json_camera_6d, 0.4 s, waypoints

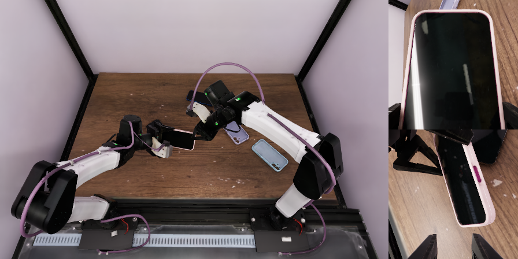R 8 18 776, -58 41 71, 45 -57 69, 25. L -94 34 845, 77 -9 64, -15 94 31, 75. Camera 845, 1 -54 -84
{"right": {"position": [0.008, 0.018, 0.776], "rotation": [-0.681, -0.718, -0.145, 0.449, -0.566, 0.691], "gripper": 0.025}, "left": {"position": [-0.094, 0.034, 0.845], "rotation": [0.624, 0.332, -0.708, -0.149, 0.939, 0.309], "gripper": 0.075}}

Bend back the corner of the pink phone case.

{"right": {"position": [-0.002, 0.020, 0.808], "rotation": [-0.683, -0.717, -0.137, 0.451, -0.562, 0.694], "gripper": 0.026}, "left": {"position": [-0.094, 0.034, 0.845], "rotation": [0.624, 0.332, -0.708, -0.149, 0.939, 0.310], "gripper": 0.058}}
